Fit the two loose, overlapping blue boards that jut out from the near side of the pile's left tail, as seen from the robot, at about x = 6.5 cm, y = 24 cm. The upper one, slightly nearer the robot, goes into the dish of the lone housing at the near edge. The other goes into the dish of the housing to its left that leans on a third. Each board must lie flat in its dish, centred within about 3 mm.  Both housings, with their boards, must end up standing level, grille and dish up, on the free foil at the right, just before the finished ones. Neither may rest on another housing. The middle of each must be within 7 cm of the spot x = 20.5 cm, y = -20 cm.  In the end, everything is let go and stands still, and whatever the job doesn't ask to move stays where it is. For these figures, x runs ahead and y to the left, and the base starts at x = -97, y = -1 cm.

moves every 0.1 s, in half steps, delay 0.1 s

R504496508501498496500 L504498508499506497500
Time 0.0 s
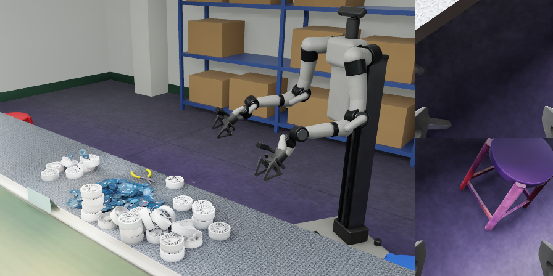C520 R513692800424564493472477593089e630642824 L557694665432564465472521594089e668642708

R514498515501496492500 L507496519497510495500
R524486535502492486500 L516488536495524490500
R534478553502488480500 L522488562492538485500
R547470582507484473500 L535484574488550479500
R558462594507480466500 L541478580485556474500
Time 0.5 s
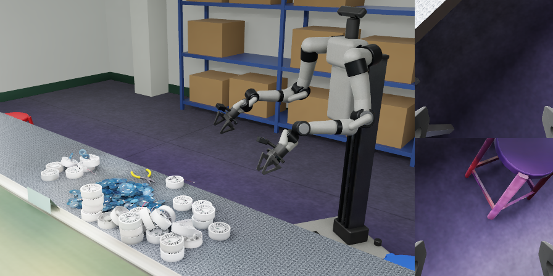C520 R518687807432572488463480591089e630639832 L559690673430568477492526596090e672640702

R561456604508478463500 L543472587485560474500
R563454606510478463500 L542468585483562476500
R559458597509480465500 L540464580482562477500
R557462590508480467500 L540466580483562476500
R551470575508482469500 L538464577483562476500
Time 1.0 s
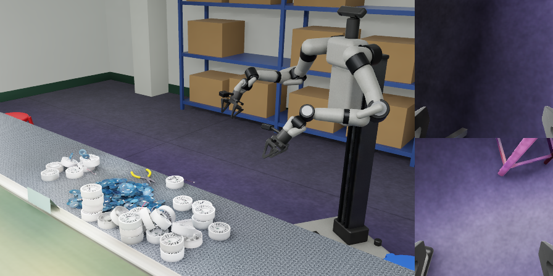C520 R532674832462591481441492580089e630622858 L570682699443582506554531578090e678623684

R544474571509486473500 L536460579482562477500
R535480553505490478500 L534456578484562478500
R532486546504492482500 L533456582484562478500
R525496527502494488500 L529454581483562480500
R517500518502496492500 L528454584485562481500
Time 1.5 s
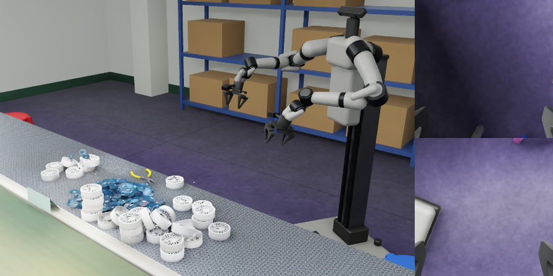C520 R540667844479596484433498574089e629607869 L580674720472594517592522533089e669604676

R513506506 L525458586487558481500
R508506502 L523460587489558482500
R504504499 L521468572490550484500
R504504499 L518472562490544486500
R504504499 L515480551493534489500
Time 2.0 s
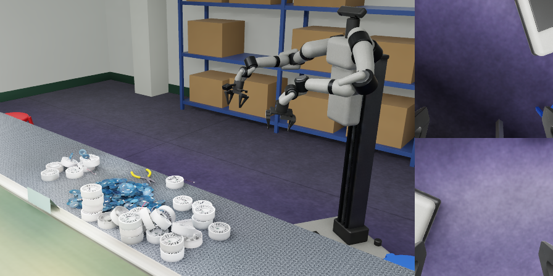C520 R541668845480597484433499574089e629605870 L587665739496599516599506486089e657594677

R504504499 L515486545495528490500
R502504501 L510492528496518494500
L508498521497512497500
L505502512499506497500
L504504506
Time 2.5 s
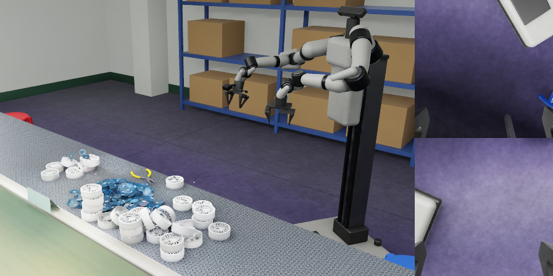C520 R541668845481597483432499574089e630605870 L589662745503599513596501473089e652592680

L503504503
L503504503
L503504503
L503504503
L503504503
L505504504
L503502503
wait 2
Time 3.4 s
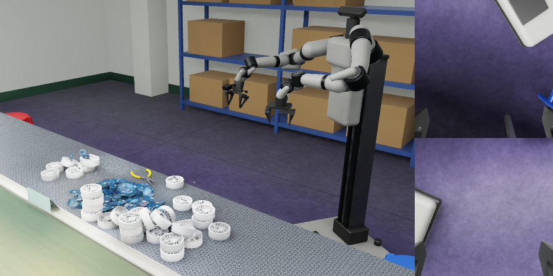C520 R541668845481597483432499574089e629605870 L589662746504599513596500472089e651592680

hold
B505500502
B510499504
B515499505
B518499505
B519499506
B519498506
B519498506
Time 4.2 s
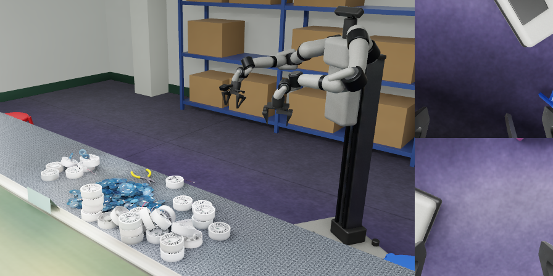C520 R536668843481597483432499573089e624605868 L586662744504599513596500473089e648592678

B520498506
B520498506
B520498506
B520498505
B519497505
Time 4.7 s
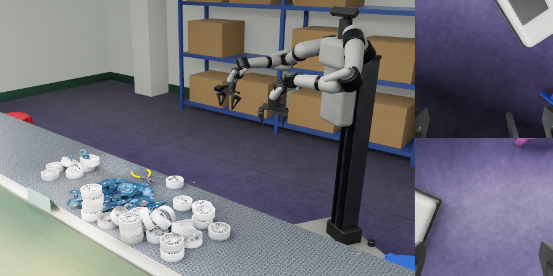C520 R529668839481597483431499572089e617605866 L580662740503599513597500474089e644592676

B519497506
B519497506
B519498506
B520498506
B520498506
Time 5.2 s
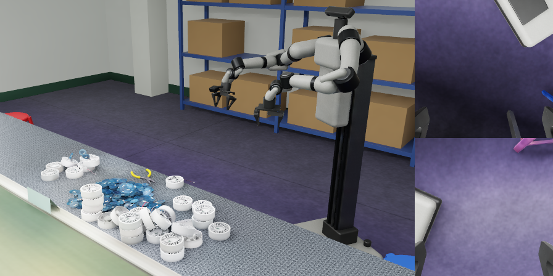C520 R521668834481597482429499571089e609605863 L574662737503599513597500476089e639592674

B520498506
B520498506
B519498505
B519498505
B519498506
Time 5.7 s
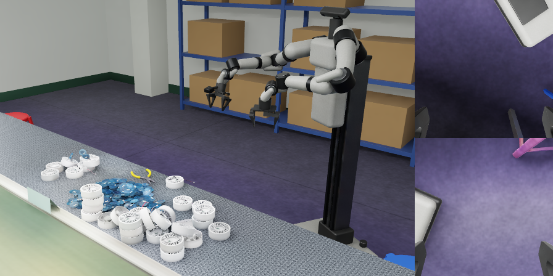C520 R514668830482597482428499570089e601605860 L568662734503599513597500477089e634592672

B519498506
B520498506
B520497506
B520497506
B519498506
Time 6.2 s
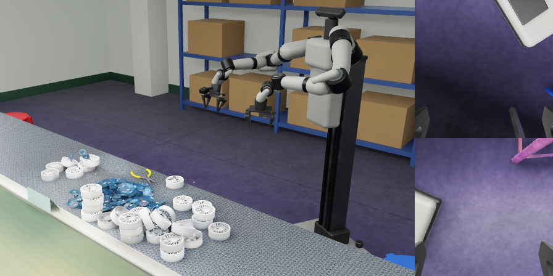C520 R508668827482597482427499569089e595605858 L564662731503599513598500479089e630592670

B519498506
B519498506
B519498505
B520498505
B520498506
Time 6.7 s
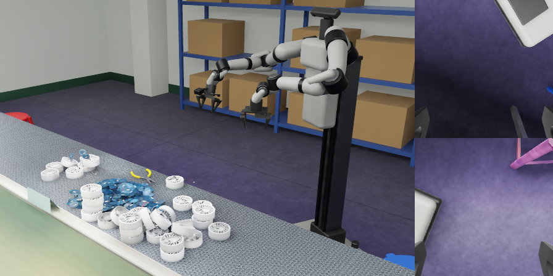C520 R501668822482597482426499567089e587605855 L558662728503599513598500480089e625592667

B520498506
B520498506
B519498506
B519499506
B519499506
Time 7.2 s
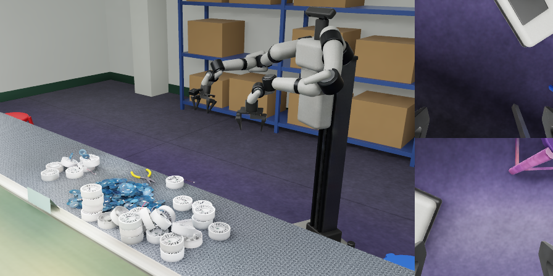C520 R494668819482597481425499566089e580605852 L553662725502599513598500482089e621592665

B519499506
B520499506
B520499505
B520499505
B520500506
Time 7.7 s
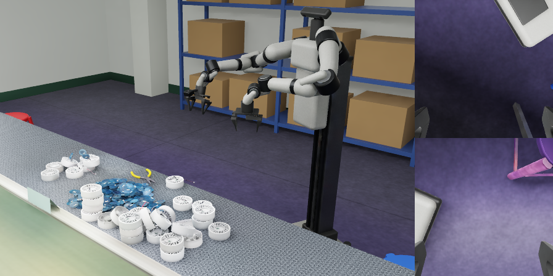C520 R487668814483597481424499565089e572605849 L547662721502599513599500483089e616592663

B519500506
B519500506
B519500506
B520500506
B520500506
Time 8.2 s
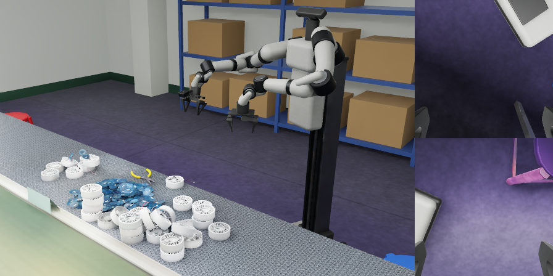C520 R481668809483597481423499564089e565605846 L542662717502599513599500485089e612592660

B520500506
B520500505
B520499505
B520499506
B520499506
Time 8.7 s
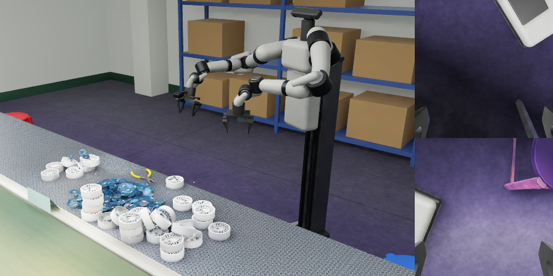C520 R475668805483597481422499563089e559605843 L537662714502599513599500486089e608592658

B519500506
B519500506
B519500506
B520500506
B520500505
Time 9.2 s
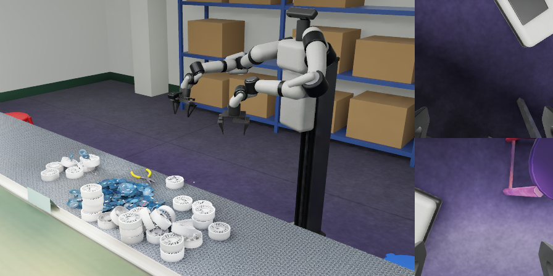C520 R468668800484597480421499562089e551605839 L532662710502599513599500488089e603592655

B520500506
B520500506
B520499506
B520499506
B519499506
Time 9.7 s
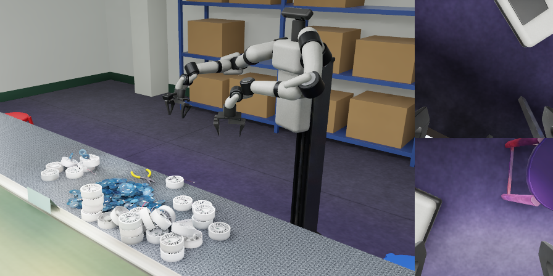C520 R461668795484597480420499560089e544605836 L526662706501599513599500489089e599592652

B519500505
B519500505
B520500506
B520500506
B520500506
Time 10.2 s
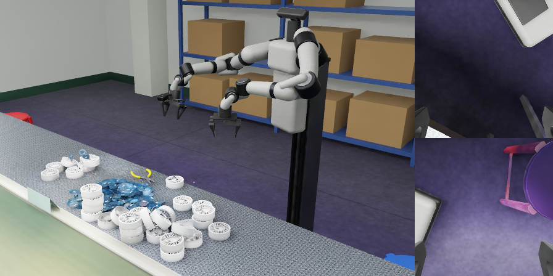C520 R455668791484597480419499559089e537605832 L522662702501599513600500491089e595592650

B520500506
B520500506
B520499506
B520499506
B519499505
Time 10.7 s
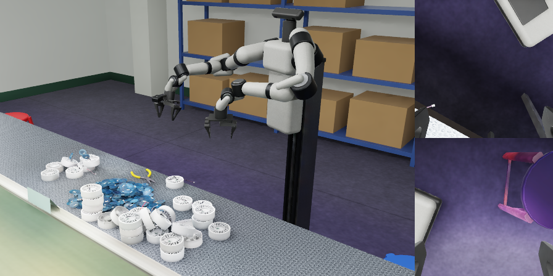C520 R448668785485597480418499558089e530605828 L517662698501599513600500492089e591592647

B519500506
B519500506
B520500506
B520500506
B520500505
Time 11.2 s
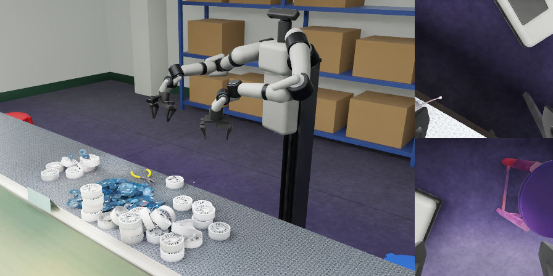C520 R443668781485597479418499557089e524605825 L512662695501599513600500494089e587592644

B520500506
B520499506
B520499506
B520499506
B520500505
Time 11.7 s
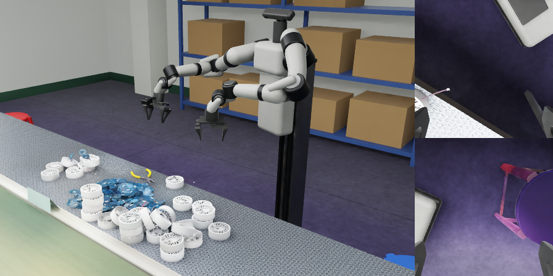C520 R436668775485597479417499555089e516605821 L507662690501599513600500495089e583592641

B519500505
B519500506
B519500506
B520499506
B520499506
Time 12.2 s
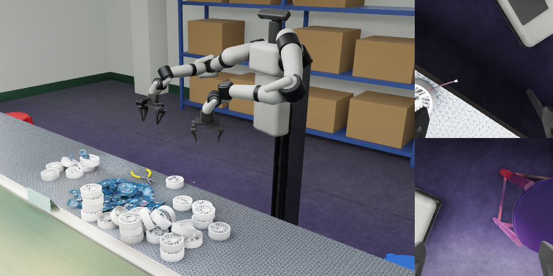C520 R430668770486597479416499554089e510605817 L502662686500599513600500497089e579592638

B520499506
B520500506
B520500506
B520500505
B520500506
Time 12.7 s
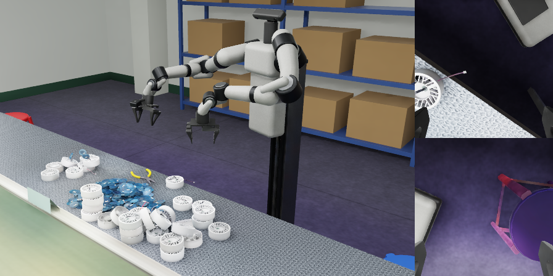C520 R425668765486597479415499553089e503605813 L498662682500599513600500498089e575592635

B520499506
B520499506
B520499506
B519500505
B519500506
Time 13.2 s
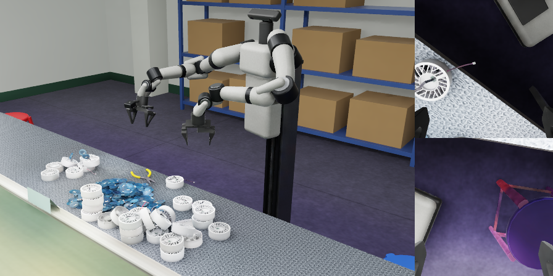C520 R418668759486597478414499552089e496605808 L493662678500599513600500500089e571592632

B519500506
B520500506
B520499506
B520499506
B520499506
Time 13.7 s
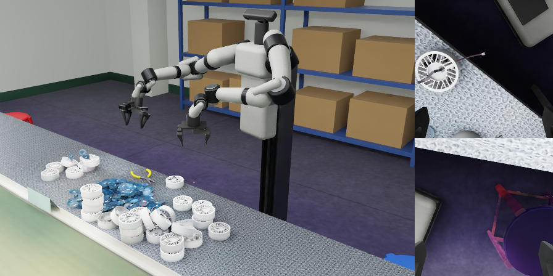C520 R413668754486597478414499550089e490605804 L489662674500599513600500501089e568592629

B520500505
B520500505
B520500506
B520499506
B520499506
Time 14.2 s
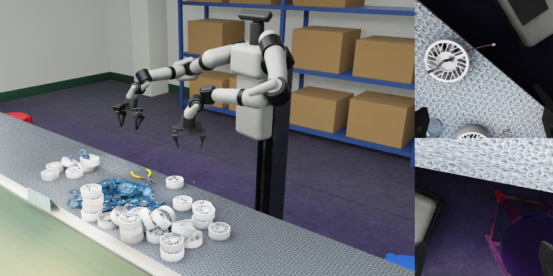C520 R407668749487597478413499549089e484605800 L484662669500599513600500503089e564592626

B520499506
B520500506
B519500505
B519500506
B519499506
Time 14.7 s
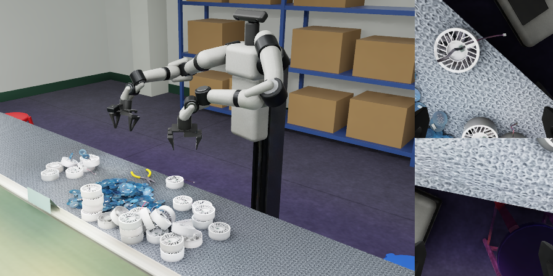C520 R401668742487597478412499548089e477605795 L480662664499599513600500504089e560592622

B520499506
B520499506
B520500506
B520500505
B520500505
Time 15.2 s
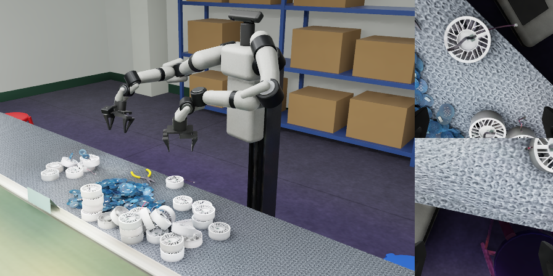C520 R396668737488597478411499546089e471605790 L475662660499599513600500506089e556592619

B520499506
B520499506
B520499506
B520499506
B520500506
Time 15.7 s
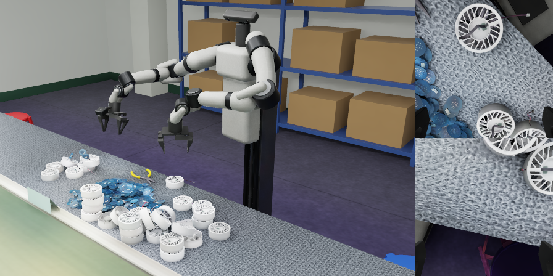C520 R391668731488597477411499545089e465605786 L471662656499599513600500507089e553592616

B520500506
B520500506
B520499505
B519499505
B519499506
